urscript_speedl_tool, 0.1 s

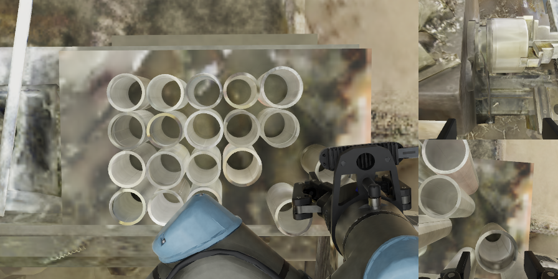R 151 821 -106, -2 98 20, 100 0 10, 59. L -1132 567 -336, 0 88 48, 100 0 0, 88. Camera 1008, -2 100 -7, 100 2 0

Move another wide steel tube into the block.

speedl(in_tool([-0.015, 0.000, 0.073, 0.00, 0.00, 0.00]), a=5) # right
rq_move(83) # right
speedl(in_tool([0.000, 0.000, 0.000, 0.00, 0.00, 0.00]), a=5) # left
rq_move(0) # left
